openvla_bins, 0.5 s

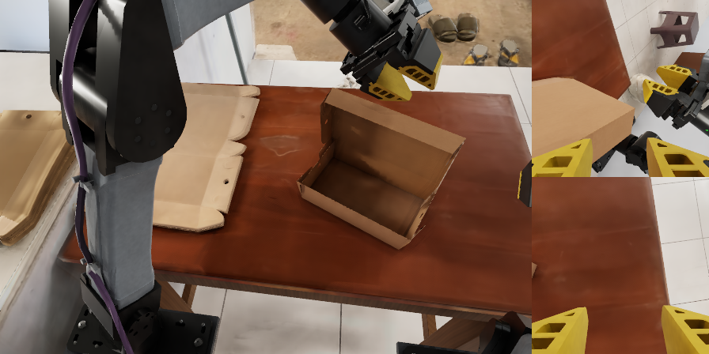R 365 17 450, 24 11 96, 96 14 -26, 45. L 194 -118 465, 75 60 28, 47 -19 -86, 31. Camera 542, -8 -58 -81

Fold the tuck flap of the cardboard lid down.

128 128 128 128 128 128 126 129 137 140 128 128 129 88
